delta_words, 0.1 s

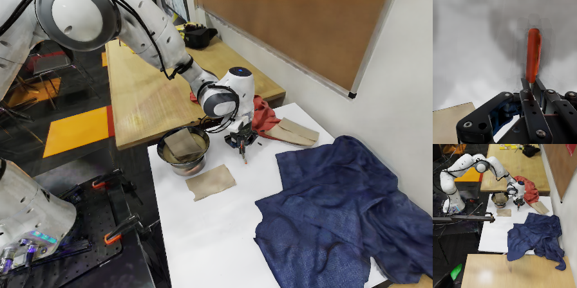R 43 658 607, -1 100 0, 98 1 18, 12. Camera 683, -6 71 70, 100 9 0

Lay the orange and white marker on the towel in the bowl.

R left 1 up 8 near 1 tipaway 0 close 12
